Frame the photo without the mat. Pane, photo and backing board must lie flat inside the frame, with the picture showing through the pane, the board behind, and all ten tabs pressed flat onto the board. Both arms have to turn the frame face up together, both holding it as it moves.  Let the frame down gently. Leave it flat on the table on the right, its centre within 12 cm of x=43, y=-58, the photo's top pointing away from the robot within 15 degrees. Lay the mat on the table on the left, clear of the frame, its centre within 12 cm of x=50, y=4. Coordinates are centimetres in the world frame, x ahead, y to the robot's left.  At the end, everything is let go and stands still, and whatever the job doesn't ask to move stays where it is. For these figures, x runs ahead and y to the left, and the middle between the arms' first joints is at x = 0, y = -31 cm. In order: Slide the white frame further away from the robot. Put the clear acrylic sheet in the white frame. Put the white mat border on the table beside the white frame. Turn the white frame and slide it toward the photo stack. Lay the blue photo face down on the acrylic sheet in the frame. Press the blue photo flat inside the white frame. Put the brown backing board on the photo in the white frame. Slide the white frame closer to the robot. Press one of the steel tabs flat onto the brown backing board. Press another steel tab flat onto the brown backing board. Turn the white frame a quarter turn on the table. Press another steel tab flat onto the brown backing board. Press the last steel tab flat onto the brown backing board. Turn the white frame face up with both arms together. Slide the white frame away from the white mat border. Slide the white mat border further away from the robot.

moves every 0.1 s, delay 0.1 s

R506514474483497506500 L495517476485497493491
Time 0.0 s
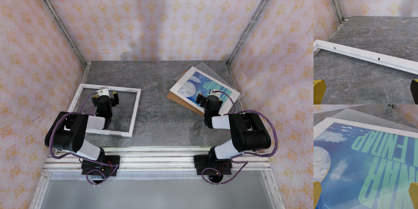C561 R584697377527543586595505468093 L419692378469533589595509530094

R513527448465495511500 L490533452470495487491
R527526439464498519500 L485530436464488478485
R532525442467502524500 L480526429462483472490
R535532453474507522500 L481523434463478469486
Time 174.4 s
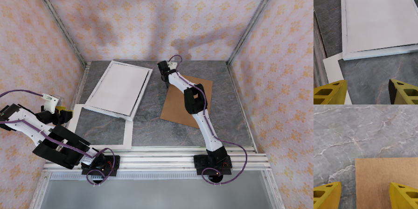C561 R532710433536567565592485465050 L389663336529567569592500461046

hold
hold
R500498500
R500497501
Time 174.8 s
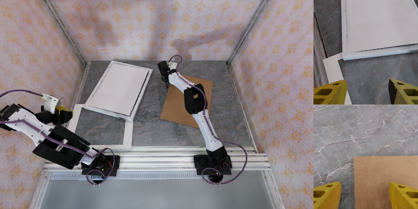C561 R532711433536567564592484465050 L389663336529567569592500461046

R500498501
R499501504502499501500
R498505508503498501500
R499512507503498501500
R499520505
R500521502
R501519501
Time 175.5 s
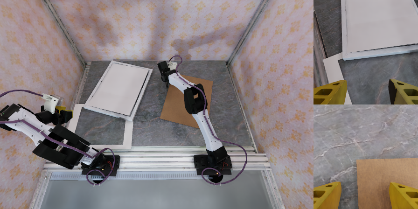C561 R532711434535566566592487464050 L389663336529567569592500461046

R506513501
R512511499 L499501501
R520511497499500499500 L506505511499505501500
R528511495497502498500 L512508521498510501500
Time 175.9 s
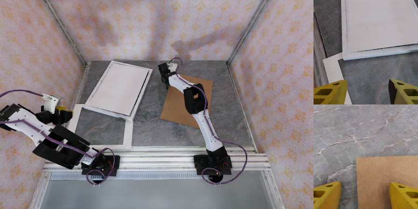C561 R532713434535564568592488464050 L389663336529567569592500461046

R536511494496504498500 L521513535494514503493
R542511492496506498500 L525516544492514505493
R545511489495508498500 L529516554491513508489
R548510487495509498500 L531517561492510509493
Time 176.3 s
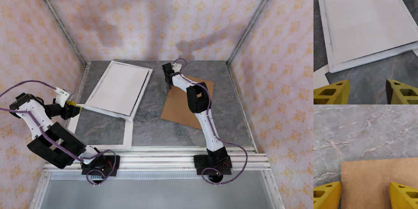C561 R540713433538564567591489459050 L399668346541571557583496445038

R549511485495509498500 L533517567494507510490
R549511483495509498500 L534517570496504510493
R544511484495509498500 L534515572499499510490
R538511484495508498500 L535513574502496510494
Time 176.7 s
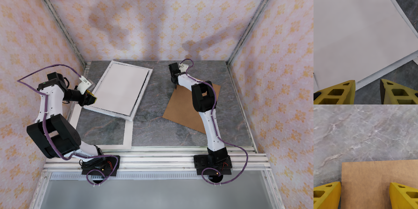C561 R552713431543565562587489452050 L415674363544579542573495432026

R528513483494505497500 L536512575505492509491
R520515481492503496500 L537511577507489508493
R508498488493501497500 L538510578509486506490
R498482495494500498500 L539509580510484504494
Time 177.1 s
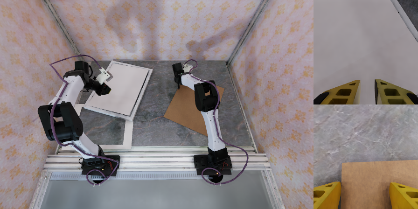C561 R558713430546565560585489448050 L430681382539584539573499431014

R502473490498497501500 L540507580512482502495
R506469486503495506500 L541506581514480500500
R520477465503490509500 L542505580515478498493
R528478457505486514500 L543504580516477495500
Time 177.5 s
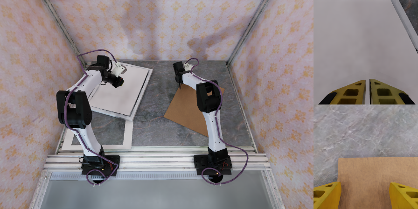C561 R559709424544569558585487449050 L445688401532583545580503440002

R537480451507484514500 L544503580517476493500
R537481452509484514500 L544503579517475491500
R533484452511484513500 L545504576517475490500
R529486451512483512500 L546506572516476489500
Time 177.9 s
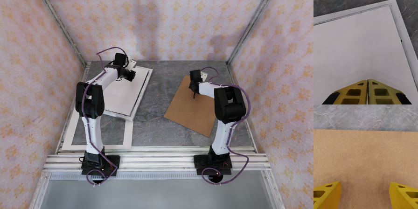C561 R575706402532574559589497455050 L461695421526578556589503455000

R529487450514484510500 L543509563513481491500
R531485450515486509500 L540511556510487493500
R533485451517489506500 L534507552510492495500
R534486452519492504500 L530504547510496497500
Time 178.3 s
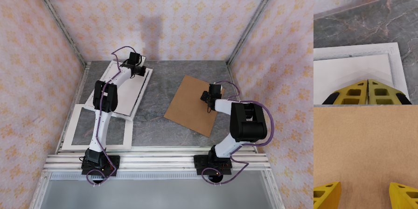C561 R590706380521573564591510459050 L475701438524572565594499466000

R529501456513497501500 L518503530507497498500
R523514460508501500500 L509504514504497500500
R509510480506499499500 L503505503501497501500
R500502495506496499500 L503501504502497500500
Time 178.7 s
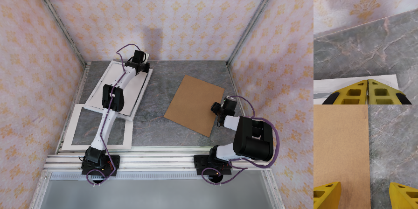C561 R603710362524571567587515453050 L481702447525568569594499467000

R497491507507494498500 L504498506504497500500
R497491508507494498500 L504499506504497499500
R496493506506494498500 L504500506504498499500
R497493505505495498500 L504500506504499499500
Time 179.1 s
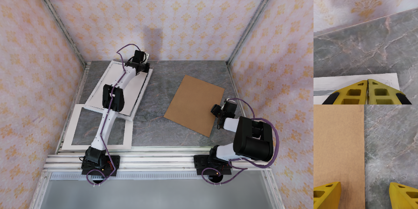C561 R603710361524570568587516454050 L480702447523568569595500468000

R497496503504496499500 L503499505503499499500
R498498501503497499500 L501499504
R498498501 L500498502
L500496502
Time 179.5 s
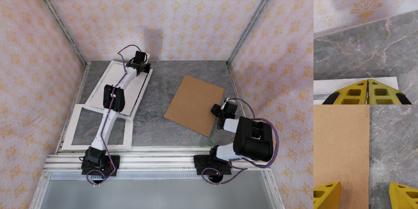C561 R602709362522567571589516458050 L481703448523567570595500469000

L500496501
L500497500
L500498500
L500498499
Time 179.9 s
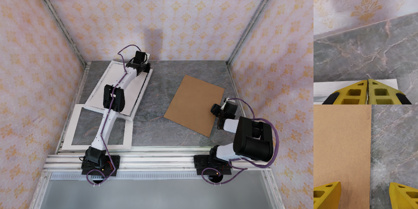C561 R602709363521566572589516458050 L481703448523566571595500469000

L500498500
hold
hold
hold
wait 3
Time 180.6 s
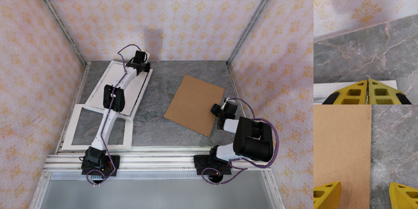C561 R602709363522566572589516458050 L482702449523566572595500469000

L500502498
L499503498
L499503498
L501510501
L503518504
L503520504
L502522500499500501500
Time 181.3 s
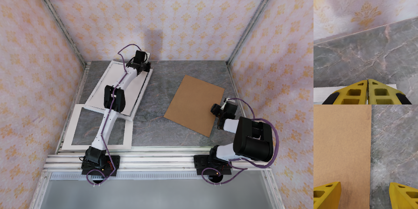C561 R602709363522566572589516458050 L482702450524564573595500469000

L501518498
L501513499
L502511500
L502515499
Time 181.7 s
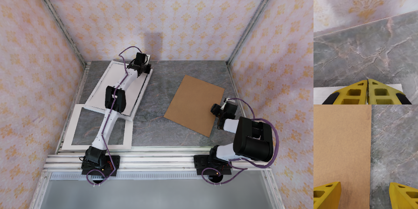C561 R602709363522566572589516458050 L482707450523566572595500469000

L501515497
L500515494
L498515488497500502500
L497515485495500502500
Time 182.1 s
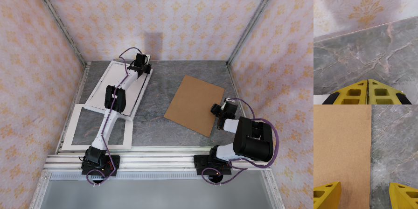C561 R602709363522566572589516458050 L483707452525561575595499470000

L496516483494500503500
L496516482493500503500
L496517481492501504500
L495518480492501504500
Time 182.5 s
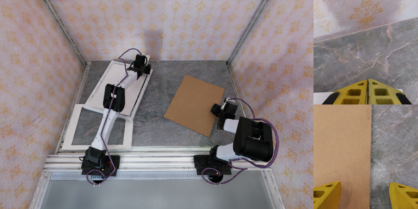C561 R602709363522566572589516458050 L482707451525559576595499470000

L495520479490501504500
L495522478489500505500
L497502484492501504500
L498489485493501503500
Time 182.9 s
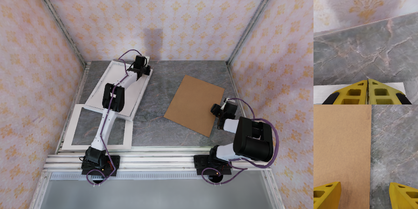C561 R602709363521566572589516458050 L482708449525561576595499470000

L492481478495501503500
L488473473497501502500
L483472465497501502500
L480468466499501501500
